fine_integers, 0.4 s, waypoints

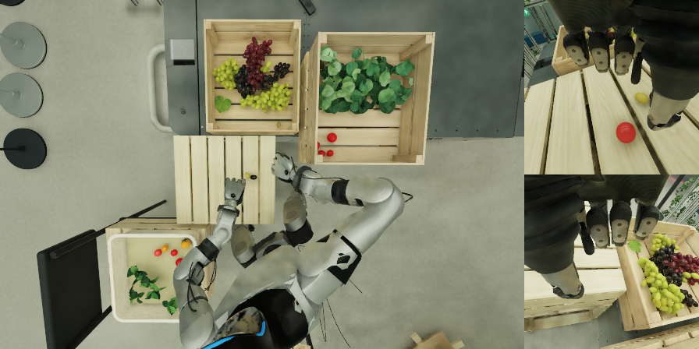R 171 -210 276, -19 -7 -98, 80 57 -20, 45, tips -18 63 142, -18 126 146, -20 81 88, -31 82 80, -48 89 77. L 188 -17 192, -19 -3 -98, 73 -67 -12, 49, tips 3 62 144, 2 127 144, 11 84 89, 24 88 82, 39 94 78. Camera 252 -172 987, -8 6 -99, -56 -83 0
17110,-20972,27552,-13772,-26564,2261,4481,-1772,6319,14243,-1758,12593,14583,-1990,8076,8833,-3093,8248,8029,-4810,8926,7661,18767,-1739,19237,-28143,-12519,2938,4897,341,6195,14363,250,12675,14393,1073,8434,8935,2403,8755,8242,3932,9431,7834

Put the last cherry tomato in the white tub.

17073,-20974,27541,-13785,-26554,2256,4736,-1785,6356,14237,-1779,12538,14579,-1990,8077,8833,-3096,8244,8038,-4811,8925,7664,20180,611,15113,-28209,-12383,2743,4782,340,6194,14363,249,12676,14393,1072,8434,8935,2403,8755,8242,3934,9430,7840
